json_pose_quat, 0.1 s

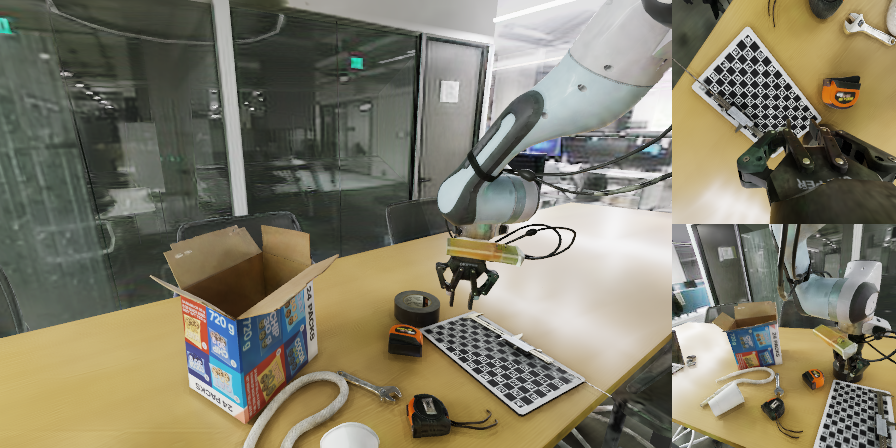R 576 -113 117, 0 8 -100, 64 76 6, 38. Camera 58 430 526, 88 -38 -29, -40 -92 -2
{"arm": {"position": [0.576, -0.113, 0.117], "rotation": [0.014, -0.342, -0.939, -0.037], "gripper": 0.038}}

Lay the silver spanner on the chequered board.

{"arm": {"position": [0.559, -0.036, 0.116], "rotation": [0.020, -0.579, -0.813, -0.050]}}
